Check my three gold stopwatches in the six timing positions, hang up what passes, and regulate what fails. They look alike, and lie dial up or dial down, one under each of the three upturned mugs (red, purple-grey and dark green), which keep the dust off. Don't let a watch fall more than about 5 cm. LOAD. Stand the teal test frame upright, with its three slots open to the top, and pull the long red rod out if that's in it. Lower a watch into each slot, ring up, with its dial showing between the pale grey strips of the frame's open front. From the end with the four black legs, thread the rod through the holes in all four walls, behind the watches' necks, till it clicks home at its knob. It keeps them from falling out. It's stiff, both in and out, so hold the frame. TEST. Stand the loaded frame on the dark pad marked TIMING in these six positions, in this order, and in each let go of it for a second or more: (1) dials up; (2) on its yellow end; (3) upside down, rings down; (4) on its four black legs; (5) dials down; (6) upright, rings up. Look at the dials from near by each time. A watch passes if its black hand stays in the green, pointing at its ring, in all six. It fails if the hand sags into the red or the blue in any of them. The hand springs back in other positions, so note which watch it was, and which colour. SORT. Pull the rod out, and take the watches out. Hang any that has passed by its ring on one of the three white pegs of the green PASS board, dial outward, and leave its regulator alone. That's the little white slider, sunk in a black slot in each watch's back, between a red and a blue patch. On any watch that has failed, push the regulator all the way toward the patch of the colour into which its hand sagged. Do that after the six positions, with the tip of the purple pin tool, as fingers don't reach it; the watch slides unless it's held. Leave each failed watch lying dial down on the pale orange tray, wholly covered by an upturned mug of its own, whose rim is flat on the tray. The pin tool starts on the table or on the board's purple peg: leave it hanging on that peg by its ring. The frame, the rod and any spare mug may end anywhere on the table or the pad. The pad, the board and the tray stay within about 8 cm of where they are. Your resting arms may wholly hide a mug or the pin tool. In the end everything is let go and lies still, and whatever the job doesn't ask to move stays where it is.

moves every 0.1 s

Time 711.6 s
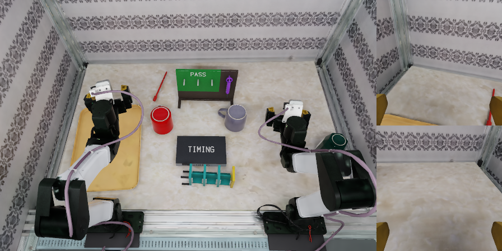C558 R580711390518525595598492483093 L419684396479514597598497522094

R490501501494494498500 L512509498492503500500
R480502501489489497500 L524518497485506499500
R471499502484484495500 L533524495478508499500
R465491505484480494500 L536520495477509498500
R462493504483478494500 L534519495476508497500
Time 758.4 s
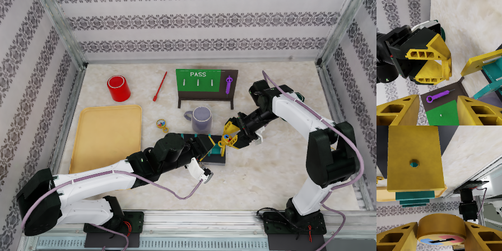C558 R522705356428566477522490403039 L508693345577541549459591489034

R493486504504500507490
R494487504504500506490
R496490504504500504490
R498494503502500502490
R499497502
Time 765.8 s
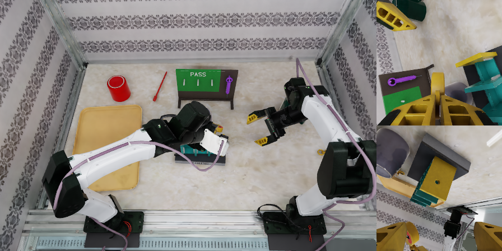C558 R543701361431572499536533413060 L511689357557568546466570438004

R534509495526481489500 L482516496470483505497
R534511494525481488500 L483517494469484505497
R534511494525481488500 L483518492469484504497
R534511494524480487500 L483519491469485504497
R535510496524479486500 L484520490469485504497
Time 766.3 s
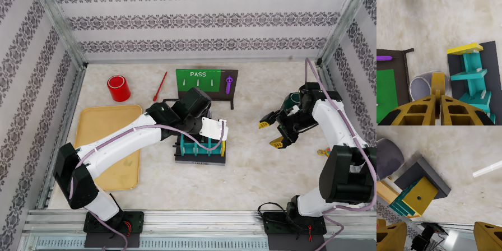C558 R557706360441580507559549435060 L505691361545582535481547414004

R535510498524478485500 L485520489468485504497
R535511498523478485500 L485519489468484504497
R536511499522477484500 L486521488469486504497
R536511500522477484500 L487524487471487505497
R537511501522476483500 L490524484476492505497
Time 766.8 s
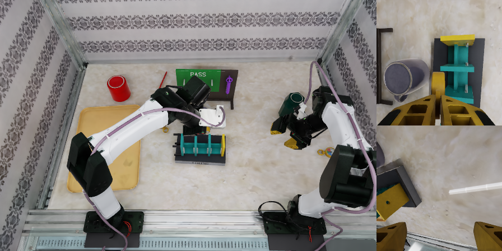C558 R569710359451587511578549462060 L502696363537590520497523403004

R537511502522475483500 L493521483481495505497
R538510503521475482500 L494514483486498503497
R538510504520474482500 L496509485489499502497
R539511504519474481500 L496507486490499501497
R539512504517474481500 L496506487490499501497
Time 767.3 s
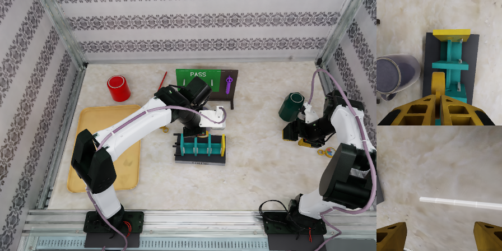C558 R581714358463592515592538493060 L501698362535592516498517401004

R539513504516474480500 L496507487490499501497
R540513504514473480500 L496506487491499501497
R540514504512473480500 L497506489492499501497
R541515504511473480500 L497505493494499501497
R541517503508473481500 L498504496496500501497
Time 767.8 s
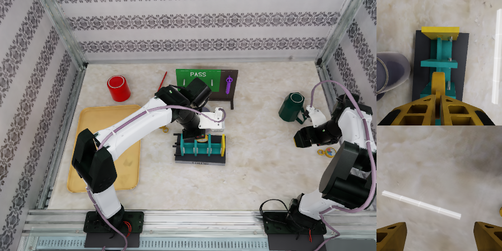C558 R592717359476595518595520522060 L501700359534593509499510401004

R542517503507473481500 L499501498
R542516503506472481500
R542515503505472480500
R542515503504472480500
R543515503503472480500
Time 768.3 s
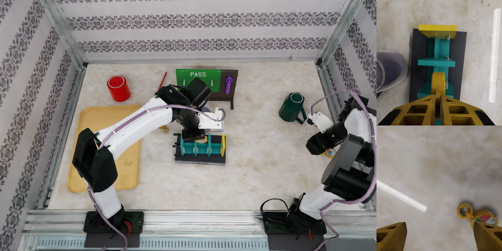C558 R605722358488598517586502551060 L500700359534594507499508400004

R541514503501474482500
R538512503500476484500
R534509503500479485500
R527504505502485488500
R525501506503488489500
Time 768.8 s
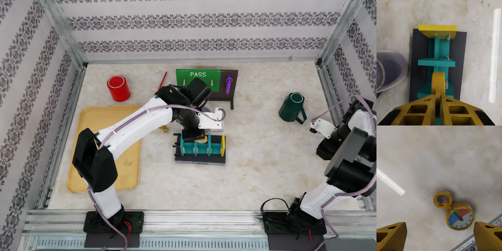C558 R615728357499599512568492573060 L500700359534594507499508400004

R523501506502490490500
R523502506502491491500
R523502506501492491500
R523500506502492491500
R523499506502492491500
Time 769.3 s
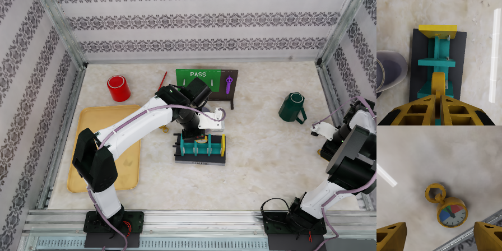C558 R619729357502599510560490580060 L500700359534594507499508400004

R522499506502493492500
R519499506502495493500
R516498506503497494500
R514497506503499494500
R514497506503499495500
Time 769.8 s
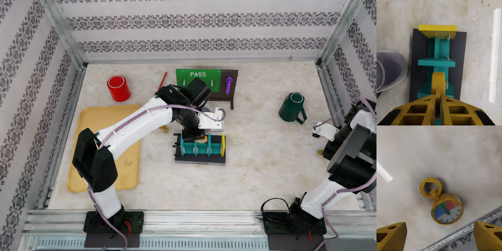C558 R621730357504599510555489583060 L500700359534594507499508400004

R513497505503500495500
R513497505503500495500
R511497505503500496500
R507497504502500497500
R504498503
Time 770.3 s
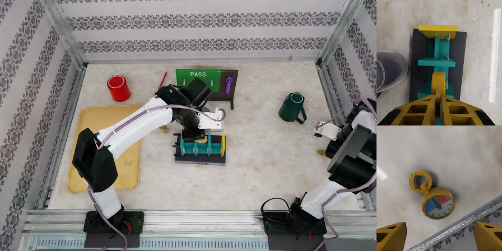C558 R624729358508599512555485582060 L500700359534594507499508400004

R502499501
hold
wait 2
L502504501500501501497
L504509501500502502497
L503514501498502503497
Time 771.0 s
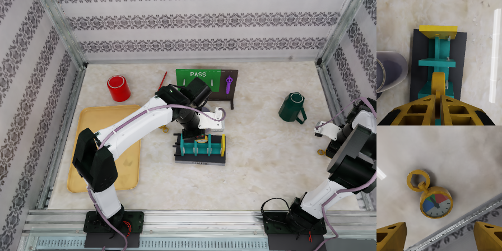C558 R624729359508599513555485582060 L500700359534594507499508400004

L502518503498502504497
L502518502497502504497
L502513502498501503497
L501512502499501502497
L501513501499501503497
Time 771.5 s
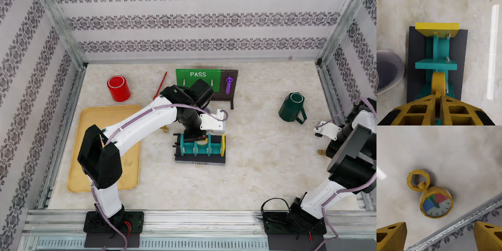C558 R624729359508599513555485582060 L501704359531595505498506400004

L501515501498501503497
L501517501498502504497
L501516501498502503497
L500511501499501503497
L500508500
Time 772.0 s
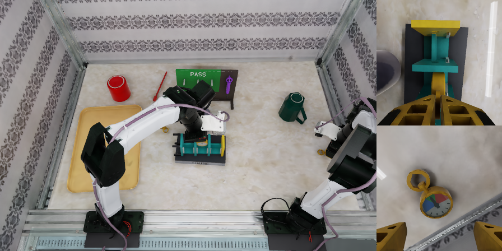C558 R624729359508599513555485582060 L501707360529596503497504400004

L500507500
L500507501
L500507500
L500506501
L500504500
L500503500
hold
